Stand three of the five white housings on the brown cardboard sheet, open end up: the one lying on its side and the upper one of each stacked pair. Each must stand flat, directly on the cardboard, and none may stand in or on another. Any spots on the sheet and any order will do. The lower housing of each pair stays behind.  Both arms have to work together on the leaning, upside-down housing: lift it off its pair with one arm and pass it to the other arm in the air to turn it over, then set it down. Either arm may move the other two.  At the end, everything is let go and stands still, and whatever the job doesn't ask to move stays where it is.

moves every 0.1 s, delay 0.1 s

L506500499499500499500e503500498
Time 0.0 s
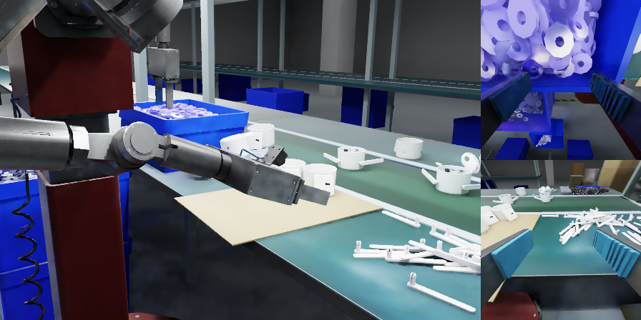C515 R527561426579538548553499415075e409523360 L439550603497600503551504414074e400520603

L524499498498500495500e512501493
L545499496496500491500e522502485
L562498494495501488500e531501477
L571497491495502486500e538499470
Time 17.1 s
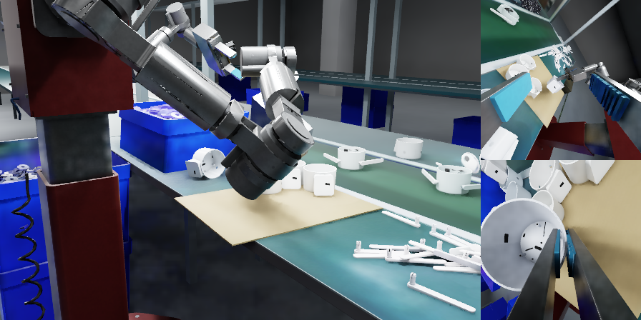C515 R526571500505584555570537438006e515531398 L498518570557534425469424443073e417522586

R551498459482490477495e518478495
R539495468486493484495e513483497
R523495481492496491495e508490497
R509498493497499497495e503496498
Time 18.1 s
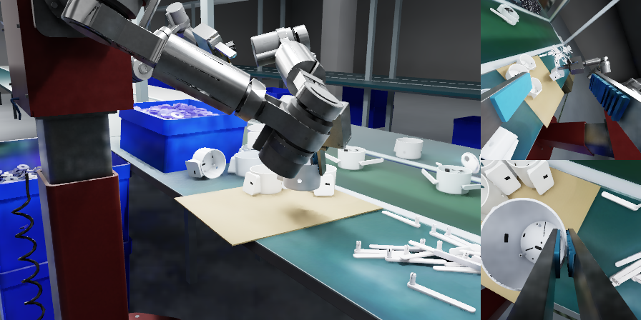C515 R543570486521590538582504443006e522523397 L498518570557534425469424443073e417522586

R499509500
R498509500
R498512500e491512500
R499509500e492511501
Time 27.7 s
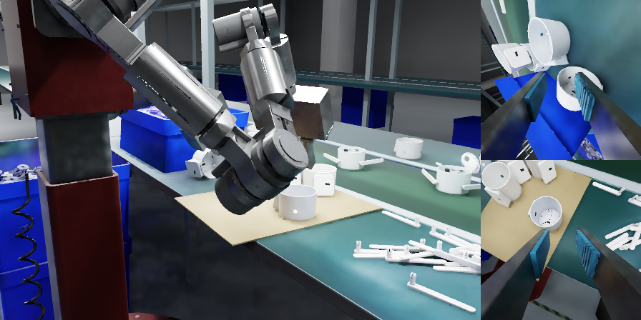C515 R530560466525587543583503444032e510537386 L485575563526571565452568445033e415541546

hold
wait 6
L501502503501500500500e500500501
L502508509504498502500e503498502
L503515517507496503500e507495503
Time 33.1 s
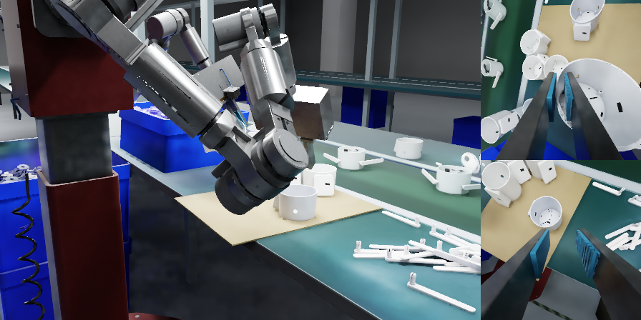C515 R530560466525587543583503444033e510537386 L500554530550586493435532431009e423532561

hold
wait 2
L501502497499501500491e499501499
L503506490497502500491e497504498
L507513481493503499491e494508496
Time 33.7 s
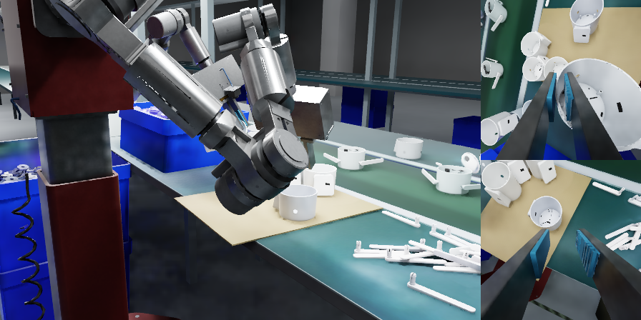C515 R530560466525587543583503444033e510537386 L501555529550586491435531431009e422533561

L509519472489503498491e489513494
L510523466487503498491e486515492
L511524462485503497491e485516490
L511524460483502497491e482517489
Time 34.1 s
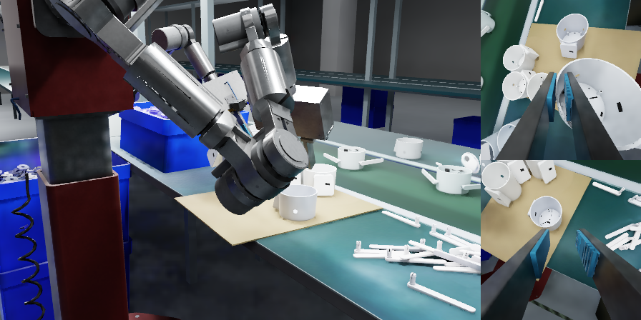C515 R530560466525587543583503444033e510537386 L506564515553581473432520429009e417538558

L509524460483501497491e481517488
L508522462483500496491e480517488
L507520467483499496491e479516488
L506518472484498496491e481514489
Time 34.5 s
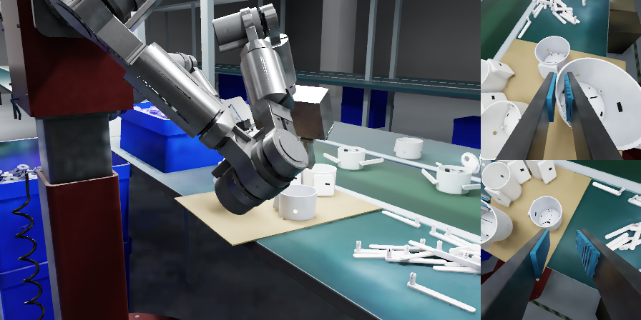C515 R530560466525587543583503444033e510537386 L509573499556568453433505426009e410544553

L504515477486497497491e482512490
L503512483489497497491e485509491
L502509488492497498491e489507493
L501505493495498499491e493504496
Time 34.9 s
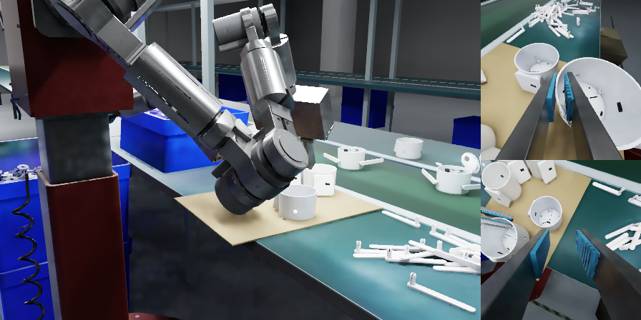C515 R530560466525587543583503444033e510537386 L511578491561557445436495423009e404548550

L500502498e497501499
hold
hold
hold
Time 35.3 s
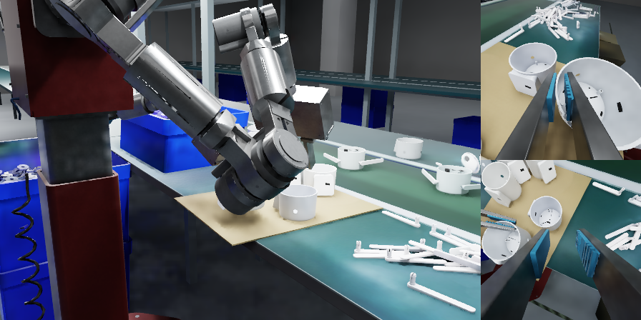C515 R530560466525587543583503444033e510537386 L511578491562556445437494423009e403549549

hold
L501505500501500501491
L502510500
L502511500501499501491
L502511501502499502491
L501509500e504497510
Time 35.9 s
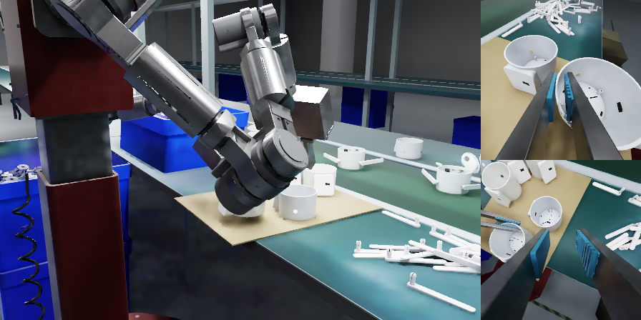C515 R530560466525587543583503444033e510537386 L511583491561558446437494422009e403549549

L500508500e502498513
L500504500500500499523
L500501500500500500523
L500500500500500500511
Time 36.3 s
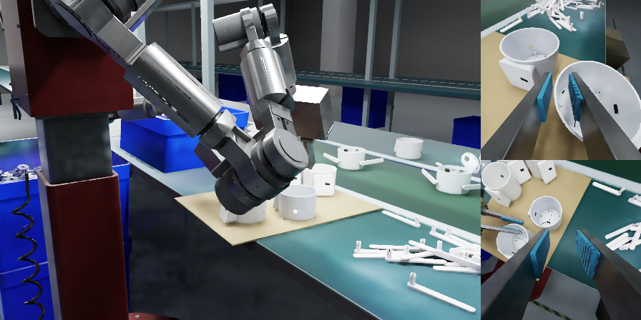C515 R530560466525587543583503444033e510537386 L512585491561558447438494422031e404548551

hold
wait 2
L500495500
L500488500
L499486500
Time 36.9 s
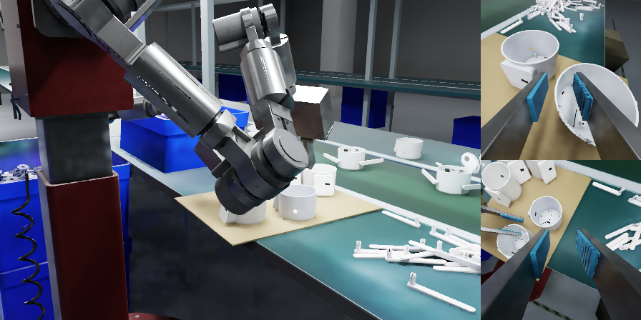C515 R530560466525587543583503444033e510537386 L512583491561558447438493422031e404548551

L500492500
L500492500
L500488500
L500486500e505496507
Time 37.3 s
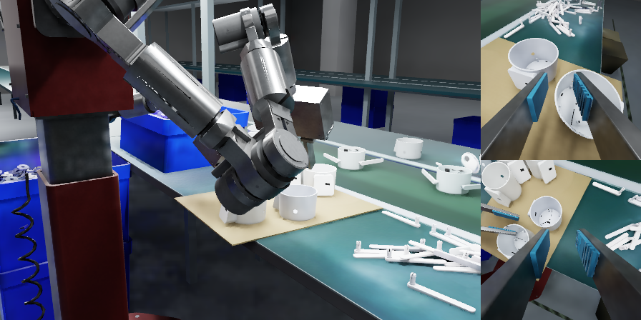C515 R530560466525587543583503444033e510537386 L512578491561559447438493422031e405548552

L500492500e504497507
L500492501
L500488500
L500485500
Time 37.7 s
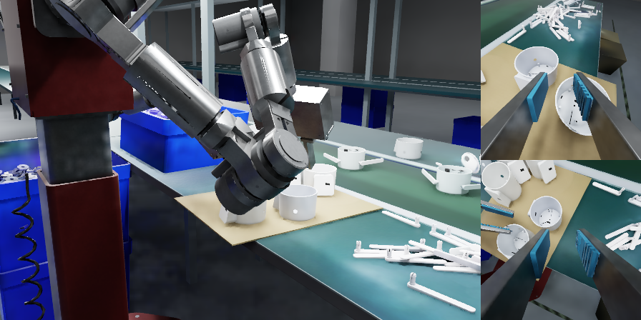C515 R530560466525587543583503444033e510537386 L512575491561559447438494422031e406547553

L500492500
L500498500
hold
hold
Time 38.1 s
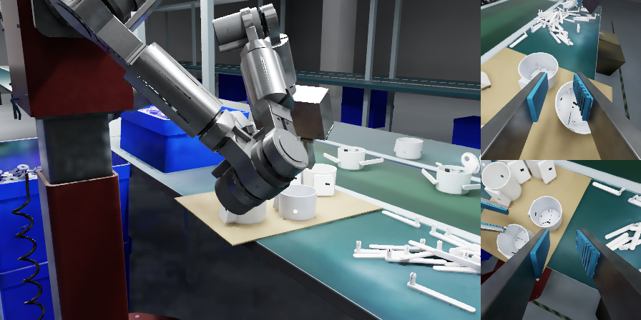C515 R530560466525587543583503444033e510537386 L512571491561558447438494422031e408546554

hold
L504501508501498501500e502498501
L514505529503492504500e507495503
L525508556506483507500e512491504
L532507583508475509500e516488506
L531503603508468510500e519484507
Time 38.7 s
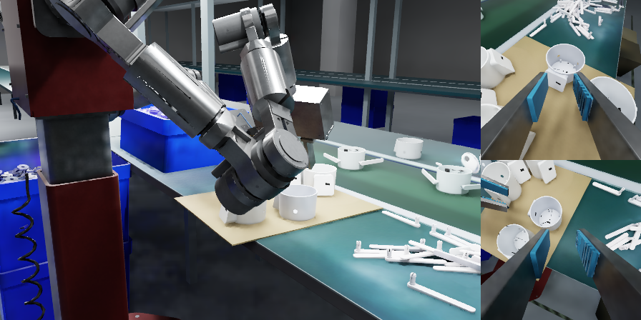C515 R530560466525587543583503444033e510537386 L521575513565568466458495409031e412542555

L525497616507462509500e520482507
L514490621507459508500e521480506
L502483618505458507500e521478505
L491478607504458506500e520477505
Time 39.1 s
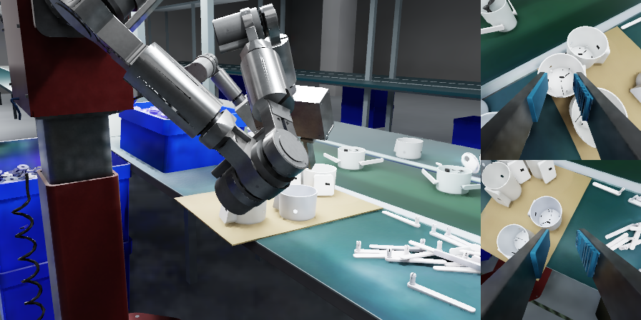C515 R530560466525587543583503444033e510537386 L528573556563577506509501400031e419536557

L483477592503462504500e518478504
L480478572502468501500e514482502
L481483551502475500500e510487501
L488489528501486501500e506491501
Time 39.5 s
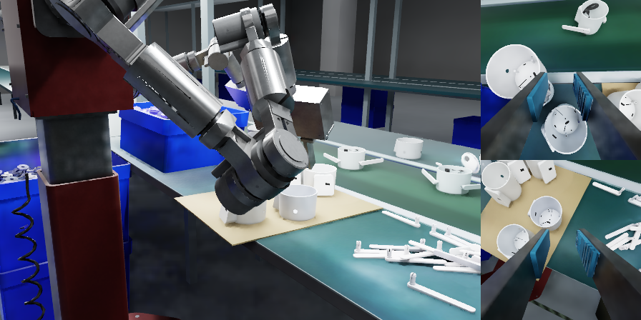C515 R530560466525587543583503444033e510537386 L520564594545579541561506421032e426528559

L496495510500495501500e503496501
L499499502
hold
hold
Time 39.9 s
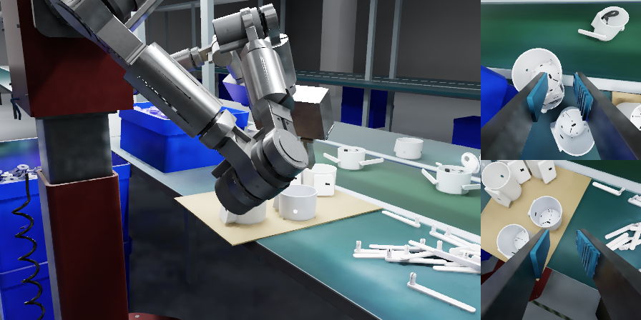C515 R530560466525587543583503444033e510537386 L519562597543579544565507424031e428526559

hold
L503505503500501499500
L505509506
L503507505
L504506505500500499500e497498519
L506509506e496498524
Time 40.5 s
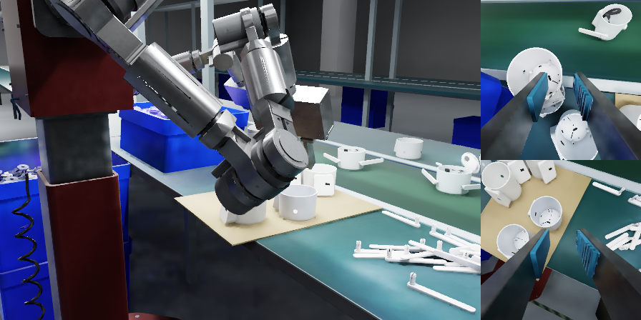C515 R530560466525587543583503444033e510537386 L521566599544579543565505424031e427526561

L503506505500501499500
L503505503
L504508504
L504509504e500494512
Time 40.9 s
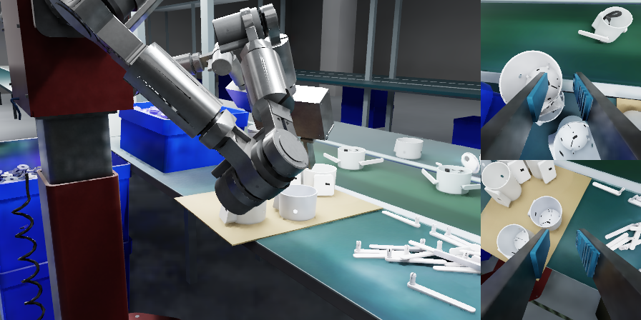C515 R530560466525587543583503444033e510537386 L523568600545578542564505423031e426525566

L504508504e501493514
L504508505
L504509505
L503505502500500500468
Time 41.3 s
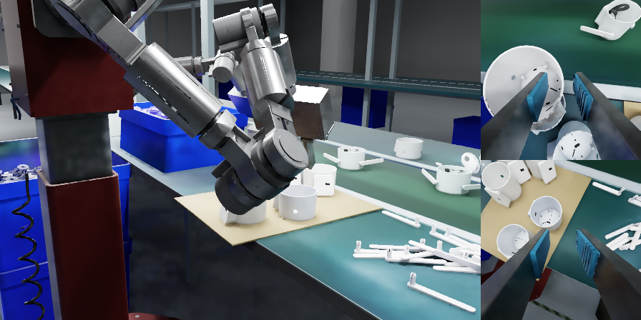C515 R530560466525587543583503444033e510537386 L524573602545579542564505423031e427523570

L501501500500500500468
L500500500500500500490e500498504
L500500500500500500493e500498504
L500499500500500500493
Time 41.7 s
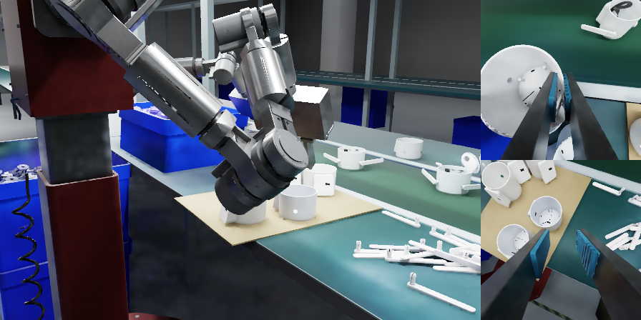C515 R530560466525587543583503444033e510537386 L524573602545579542564505423007e427523570

L500500500500500500493
L501494499
L502488497500501499493
L503486497
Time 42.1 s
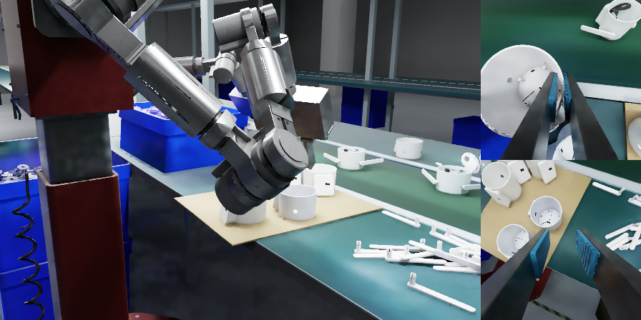C515 R530560466525587543583503444033e510537386 L525572602545579542564504423007e427522571

L502490498
L502490497500501499493e500494511
L502487496e499493513
L502486498501501499493
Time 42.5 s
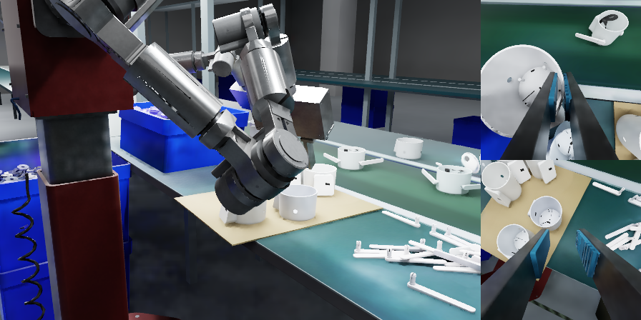C515 R530560466525587543583503444033e510537386 L526566601547578541563503422007e428521572

L502489498
L501490497500501499493
L502488497
L503487496500501499493e502492508
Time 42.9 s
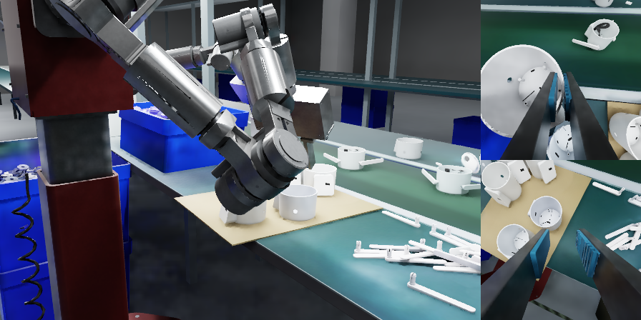C515 R530560466525587543583503444033e510537386 L527561599549577541562502422007e428519574

L502489497e501492510
L500494500
L500499500
hold
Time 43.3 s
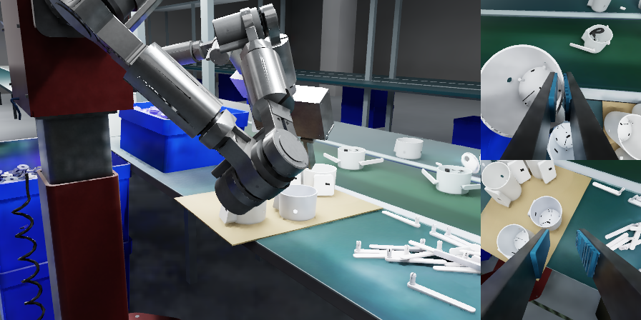C515 R530560466525587543583503444033e510537386 L527558599550577541561502421007e428517576

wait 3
L500500497500502500493e499501501
L500502489500506502493e498502501
L500505477499511504493e498503501
L499506465499517505493e497504502
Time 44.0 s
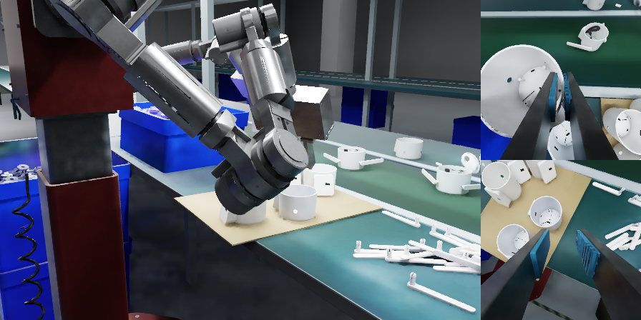C515 R530560466525587543583503444033e510537386 L528558594551578536554503416007e428517576

L498507454499522505493e495506502
L494509446500526506493e494507502
L489510438500530506493e494508502
L484510431499533506493e494508502
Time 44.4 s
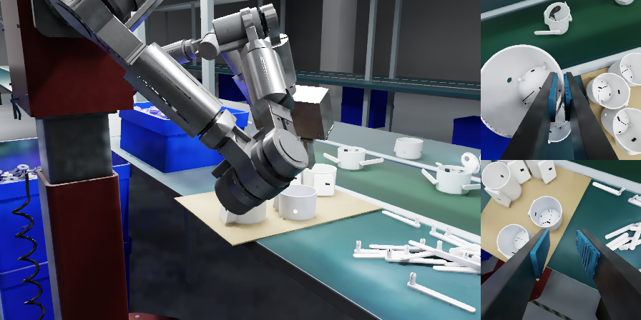C515 R530560466525587543583503444033e510537386 L525561571555582515518506402007e426520577

L477509428500535506493e494508502
L470507426500537505493e493508502
L464506427499538504493e493508502
L459505430499537503493e493508502
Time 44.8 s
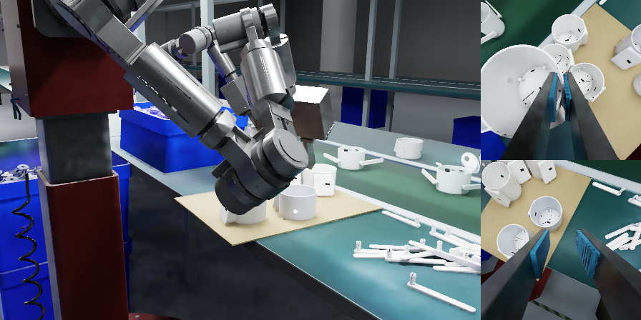C515 R530560466525587543583503444033e510537386 L513564540549586486463506407007e423523578

L456503436499535501493e493508502
L455501443498532500493e493507502
L457500452498528500493e494506501
L462499463499524500493e496505500
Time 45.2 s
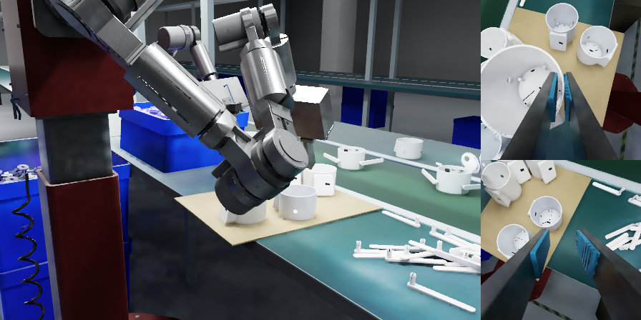C515 R530560466525587543583503444033e510537386 L494564516536586463424504435007e421526579

L471499474499518500493e497503500
L483499485499510500493e498502501
L493500495499503500493e499501501
L498500499
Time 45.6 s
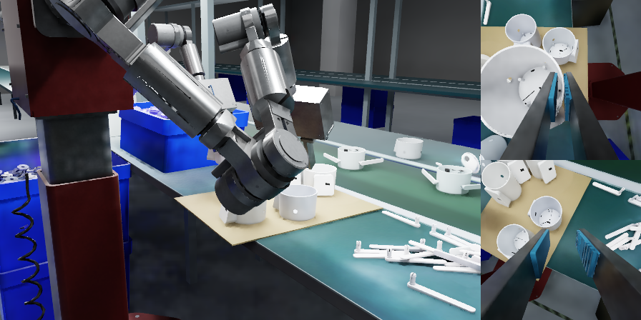C515 R530560466525587543583503444033e510537386 L486564509530585456414504449007e420527579

hold
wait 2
L500507500
L500512500
L500509500e494515485
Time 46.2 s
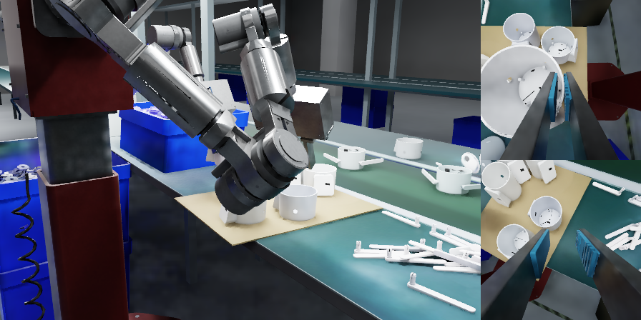C515 R530560466525587543583503444033e510537386 L486566509530585456414503448007e418529578

L500509499e493519480
L499513498
L499509499
L500509500e494512486
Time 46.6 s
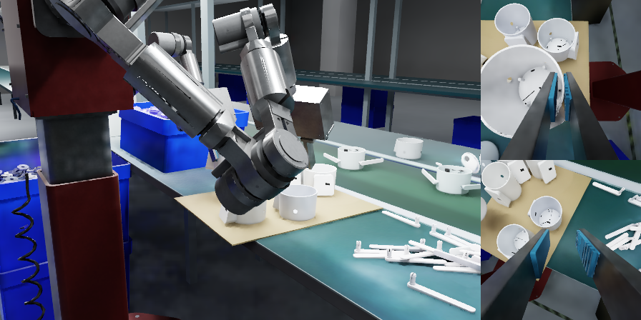C515 R530560466525587543583503444033e510537386 L485570509529585456414503449007e416535573

L501512500e493515482
L499509499
L499508499
L500512499
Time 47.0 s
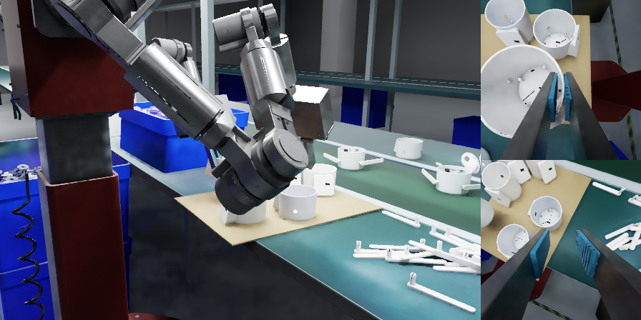C515 R530560466525587543583503444033e510537386 L486574508530585456414504449007e413539569

L500509500e495508489
L500509500e495509487
L500512499
L500508499
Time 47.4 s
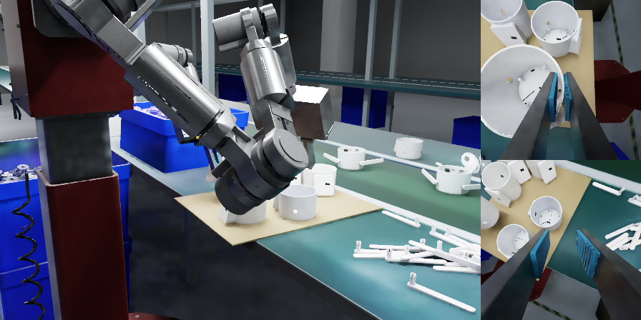C515 R530560466525587543583503444033e510537386 L486579508529585456414503449007e411541566

L500509499
L500512499
L500509500e496506492
L500509500e495506491
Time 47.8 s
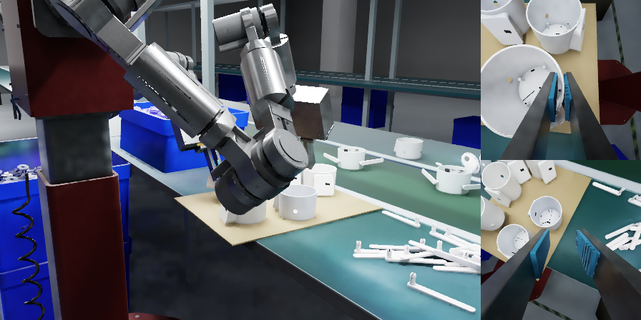C515 R530560466525587543583503444033e510537386 L486583508529585456414504449007e409542565

L500512499
L499509499
L500505500
L500506500
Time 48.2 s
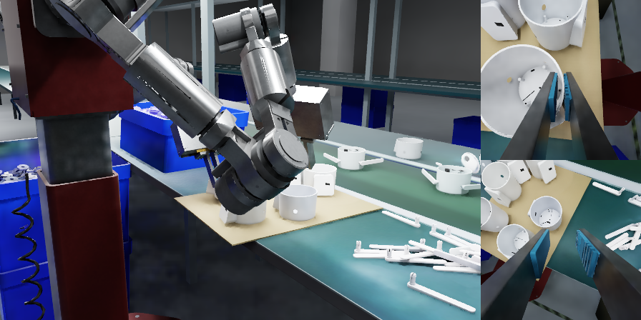C515 R530560466525587543583503444033e510537386 L486586508530585456414503449007e408544563

L500504500500501500525
L500501500501501500525
L500500500500500500513e499502496
Le498502496
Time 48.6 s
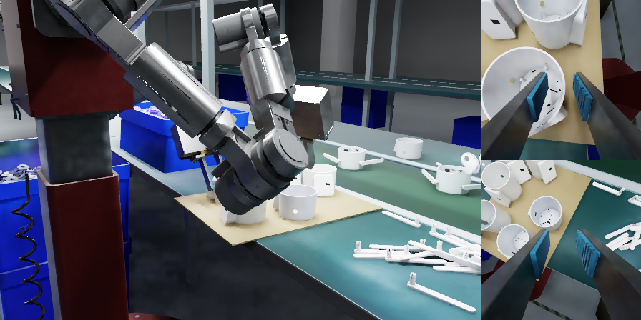C515 R530560466525587543583503444033e510537386 L486587508529585456414504449031e408544563

hold
hold
L500494500
L500488499
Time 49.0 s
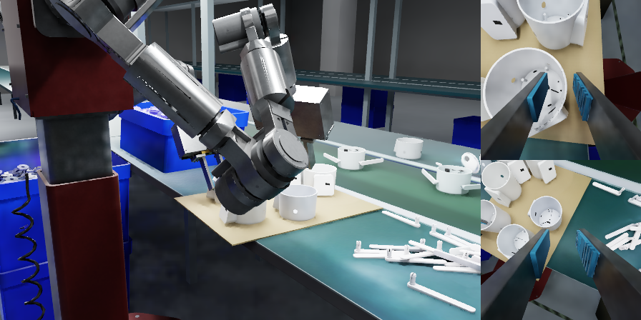C515 R530560466525587543583503444033e510537386 L486586508529585456414503449031e408544563

L500486500
L500486500
L500491500
L500491500
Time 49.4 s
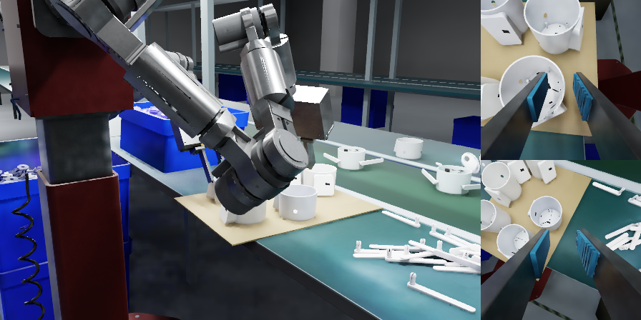C515 R530560466525587543583503444033e510537386 L486581508529585456414504449031e410543563

L500488500
L500486500
L500485500
L500490500
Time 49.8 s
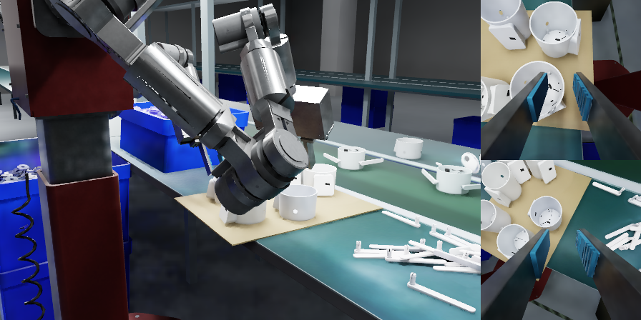C515 R530560466525587543583503444033e510537386 L486576508529585456414503449031e412542563

L501491500500500500540
L500488500500500500540
L500485500500500500520
L500486500
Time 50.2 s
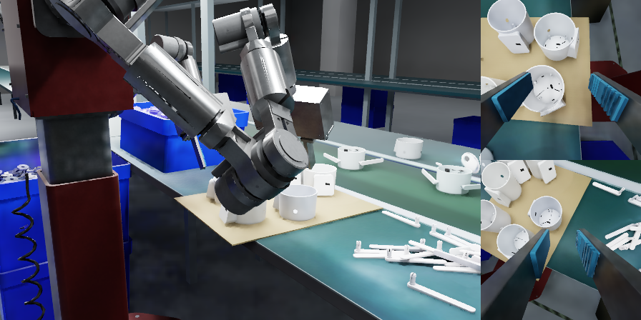C515 R530560466525587543583503444033e510537386 L486571508529585456414503449072e414540563

L501491500
L500497500e502497505
Le500498505
hold
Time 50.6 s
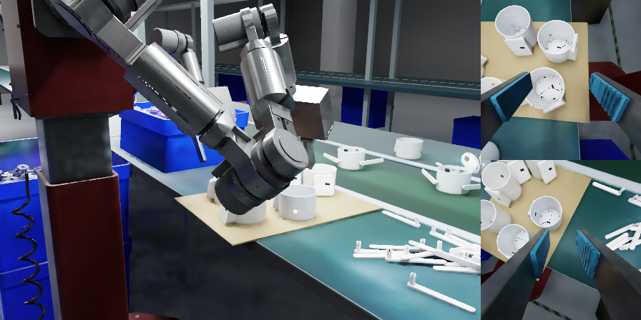C515 R530560466525587543583503444033e510537386 L486569508529585456414503449073e415539564

hold
hold
hold
hold
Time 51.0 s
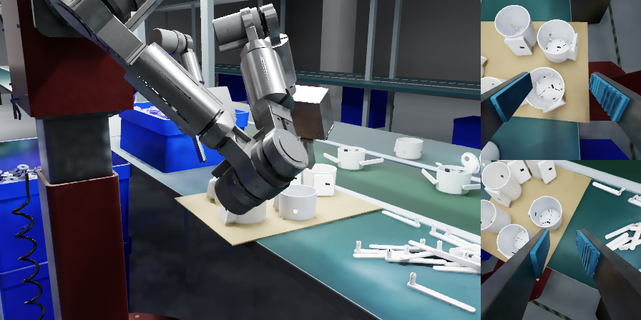C515 R530560466525587543583503444033e510537386 L486569508529585456414503449073e415538564

hold
hold
hold
hold
